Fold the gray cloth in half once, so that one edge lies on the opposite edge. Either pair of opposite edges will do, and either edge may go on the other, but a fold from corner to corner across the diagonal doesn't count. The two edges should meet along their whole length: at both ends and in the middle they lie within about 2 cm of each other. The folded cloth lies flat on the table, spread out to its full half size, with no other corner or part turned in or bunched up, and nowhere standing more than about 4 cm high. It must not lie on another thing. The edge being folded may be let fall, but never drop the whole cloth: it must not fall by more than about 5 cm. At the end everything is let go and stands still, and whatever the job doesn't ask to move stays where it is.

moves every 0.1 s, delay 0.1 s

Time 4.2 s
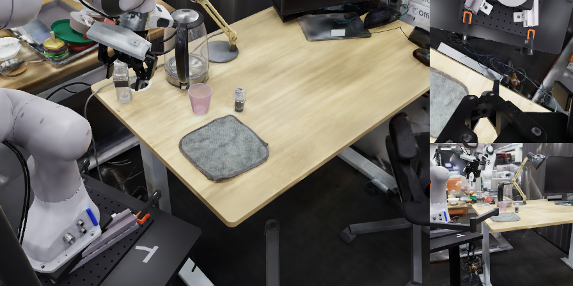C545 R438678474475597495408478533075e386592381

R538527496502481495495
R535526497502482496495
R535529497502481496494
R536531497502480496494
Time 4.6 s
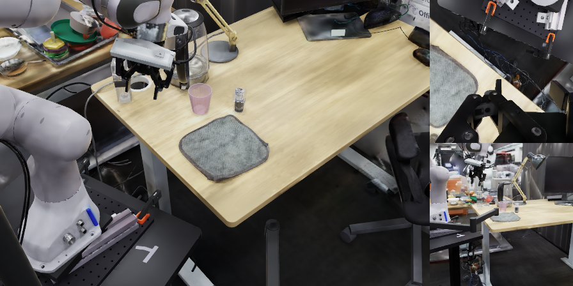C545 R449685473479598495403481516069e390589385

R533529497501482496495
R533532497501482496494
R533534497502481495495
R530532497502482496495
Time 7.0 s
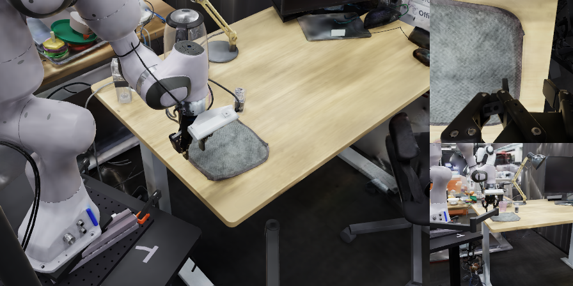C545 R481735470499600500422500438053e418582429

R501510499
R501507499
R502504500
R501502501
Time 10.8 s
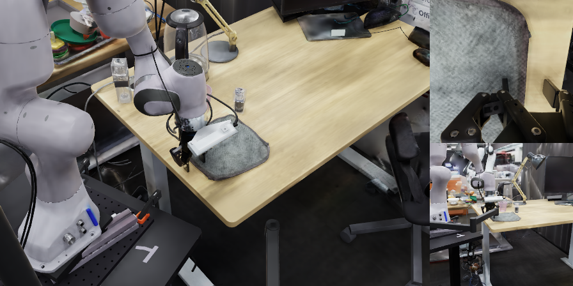C545 R481748470501600501422502438052e422588450

R499500500500500500460
R494502498499500502463
R491503496499500503478
R491505496499500503487
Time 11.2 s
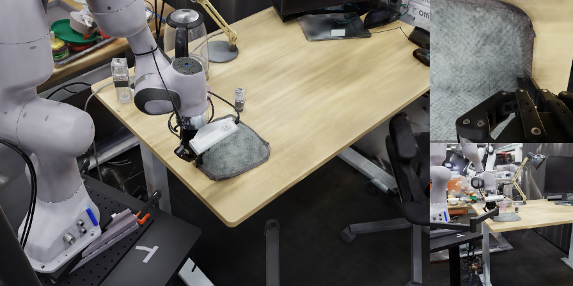C545 R483746471504600502422505438010e422588449

R491504497499500503491
R491504497499500503491
R491504497499500503491
R492504497499500503491
R492504497499500503491
R493504497499500503491
R493503497499500503491
R497480501499500503491
R502456504499500503491
R511435513500501503491e485477408
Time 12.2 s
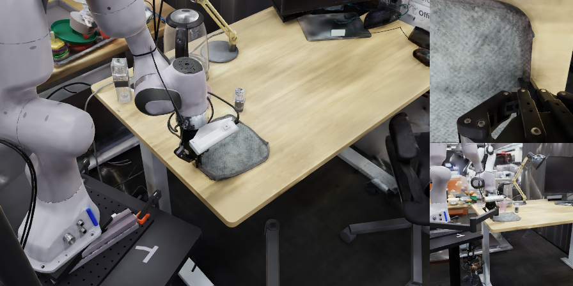C545 R483746470503600500423502436009e421587447

R518417524504502502491e484477394
R514426527507503502491e487482405
R524427533508503502491
R531435535507502501491
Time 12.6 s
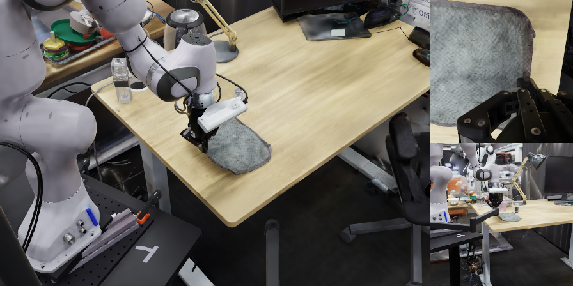C545 R488731473502600497423499437009e419582432

R538452536503501500491
R543466537
R543478537
R538488528
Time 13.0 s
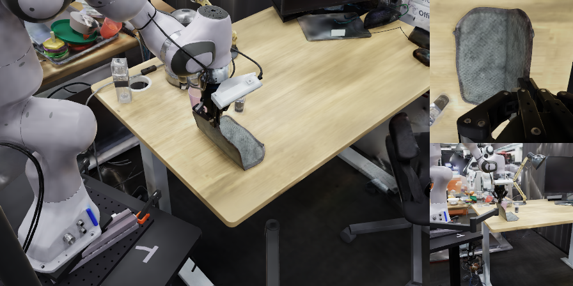C545 R495718482501600503422502438009e418581425

R540501525497500499491
R540511525497500499491
R542517527
R537515524497499499491
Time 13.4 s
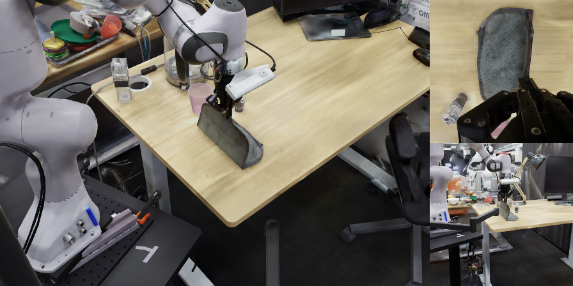C545 R505717491500600504421503438009e419584440

R536522522497499499491
R534527521
R533530521
R530525518
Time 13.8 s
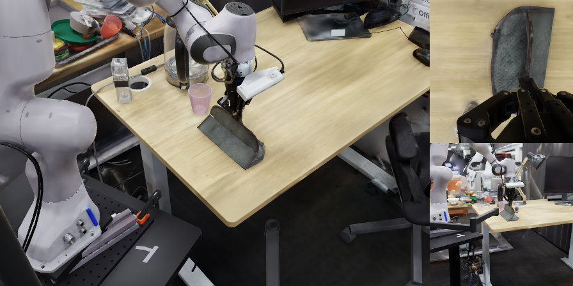C545 R511724496501600501422502437009e422590455

R527523516
R523520514
R519518513
R513519509
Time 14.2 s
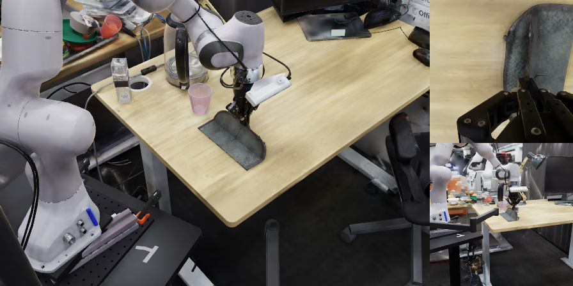C545 R518733500502600500422501437009e427598465

R511518507
R513513508
R515507510
R515504510
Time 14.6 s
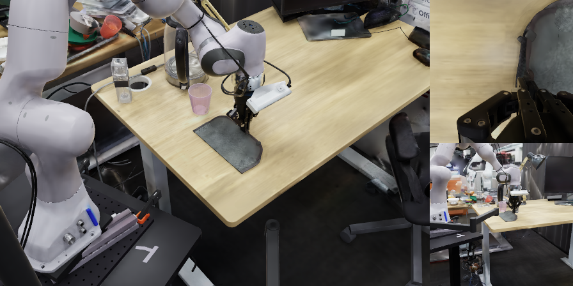C545 R518740500500600499422499437009e430602469

R515502510503500499491
R515502510503500499491
R514501510503500499491
R513498509503501499491
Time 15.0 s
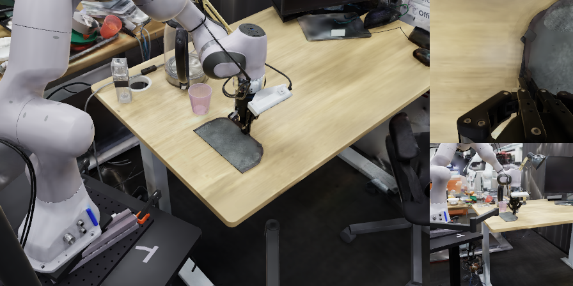C545 R519743501500600499422499437009e431604471

R512496509503501498491
R512495508503500498491
R512494508503500498491
R511494508503500499491
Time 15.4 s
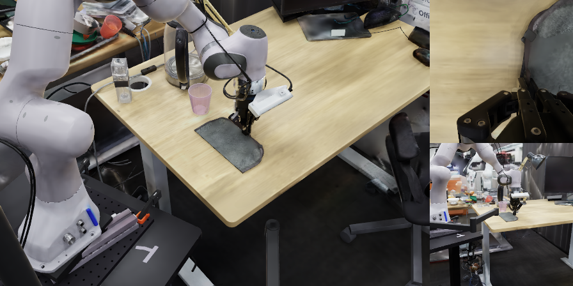C545 R519744501500600499422499438009e432605472

R510494507
R507496504
R503498502
hold
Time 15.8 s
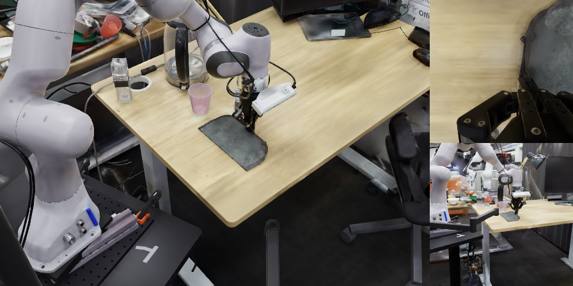C545 R522742503501600501422502438009e433605471

R497501500
R497501500
R498501500
hold
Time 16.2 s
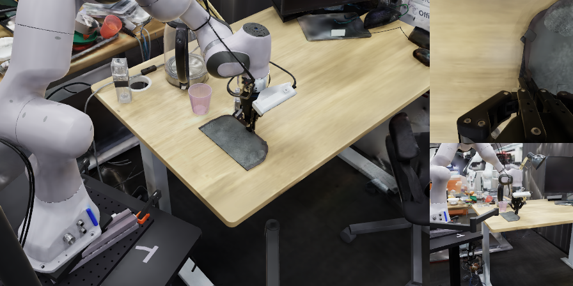C545 R522742503501600502422502437009e433605471

hold
hold
hold
hold
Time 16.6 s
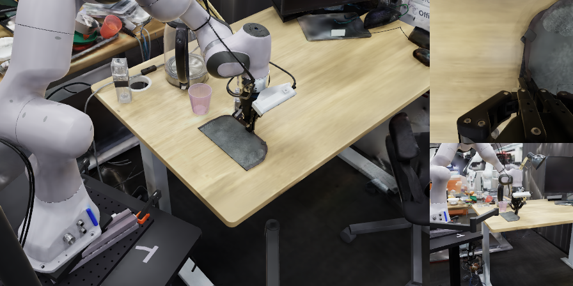C545 R522742503501600501422501437009e433605471

hold
R500499499500500499540
R500499499500500499540
R500499499500500499540
R500499499500500499531
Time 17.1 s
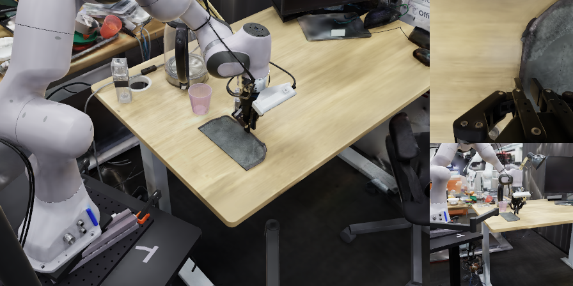C545 R522742503500600501422501437026e433605471

R500499499500500499517
R500499499500500499505
hold
hold
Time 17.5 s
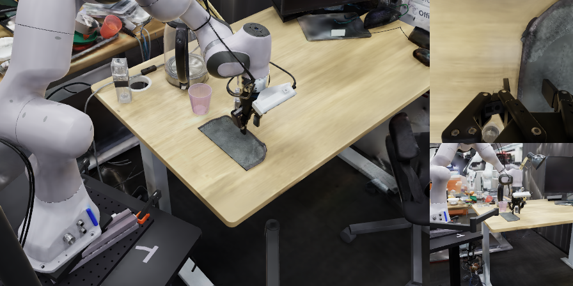C545 R522742503501600501422501437050e433605471

hold
hold
hold
R498500499
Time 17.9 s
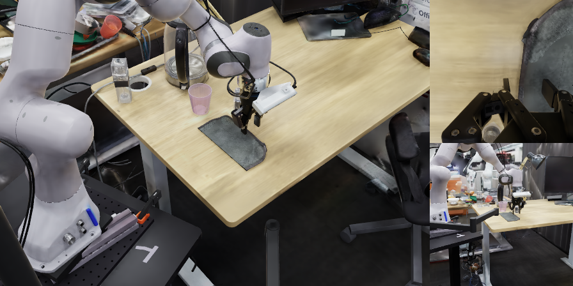C545 R523742503501600502422502437050e433605471

R498500499
R498483499
R498465499
R497443499
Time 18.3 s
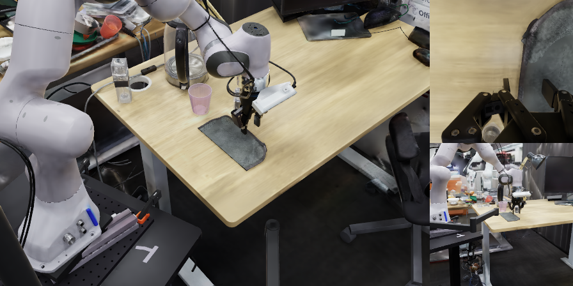C545 R523741503502600501422503437050e432604471

R493427499
R490429497500501503500
R488439496500501503500
R489461494499502503500
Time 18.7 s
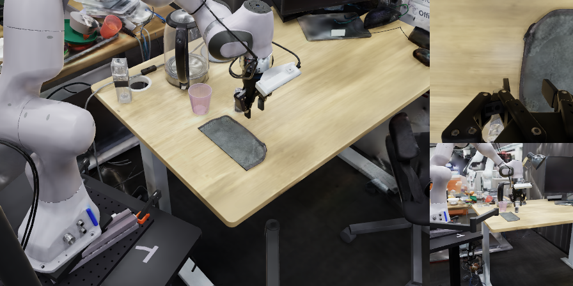C545 R524724504503600502423504437050e427598466

R490481493498502503500
R492493493497501502500
R494498493496501501500
R496498494496501501500
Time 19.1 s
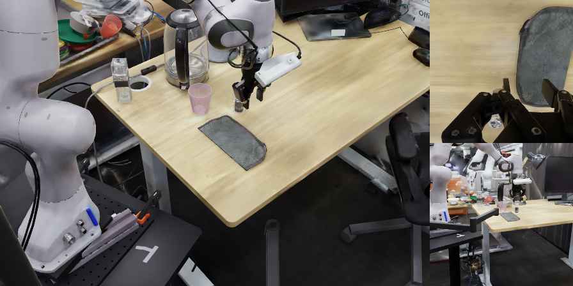C545 R523718504502600505422504437050e425594461

R497496494496501501500
R498496496
R499495498
R500495500
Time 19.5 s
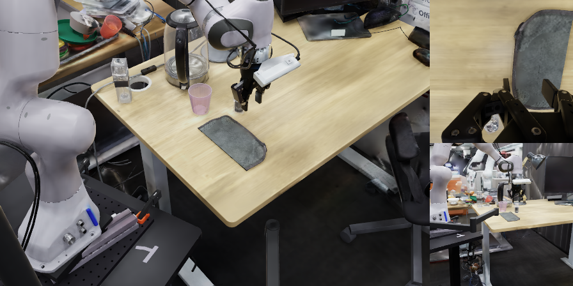C545 R522718503501600501422502438050e425594461

R500495501
R501497502
R501498501
hold
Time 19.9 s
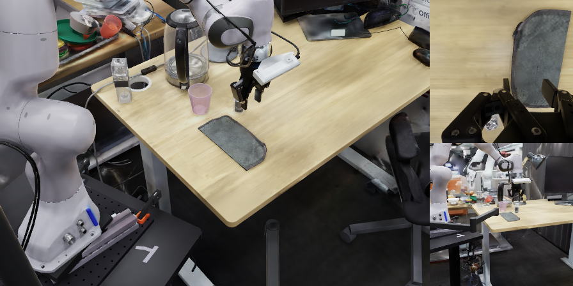C545 R521717503501600501422501438050e425593460

R502501500
R502501500
R502502500
R502502500
R501502500
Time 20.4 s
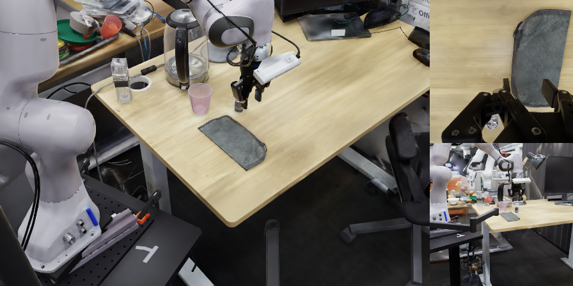C545 R522717503501600501422501438050e425593459

hold
hold
hold
hold
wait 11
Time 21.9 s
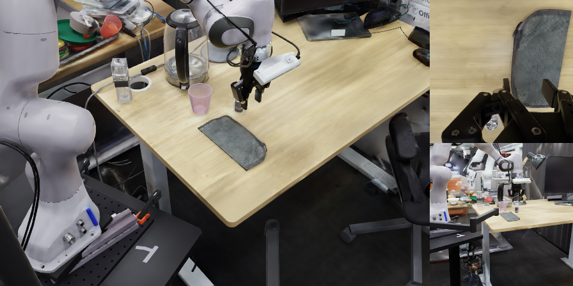C545 R522717503500600501422501438050e425594460

hold
hold
hold
hold
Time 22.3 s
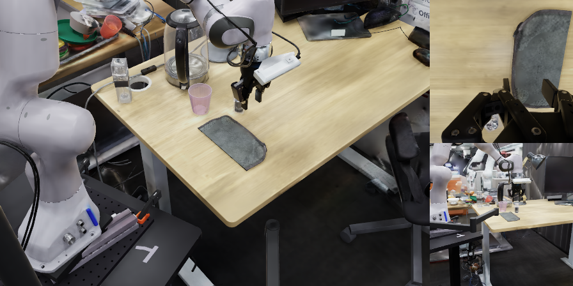C545 R522717503501600501422501438050e425594460

done
